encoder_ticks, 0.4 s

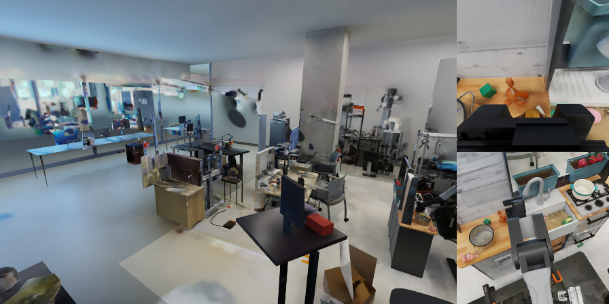R joints -9 155 96 17 -13 -4, 586 -61 197, 76 11 -64, 5 -99 -10, 27. Camera 1027 2990 1475, 56 -79 -25, -81 -58 0
1940,3808,3140,2245,1897,2005,27

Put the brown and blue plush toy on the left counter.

1941,3823,3140,2258,1905,2010,23
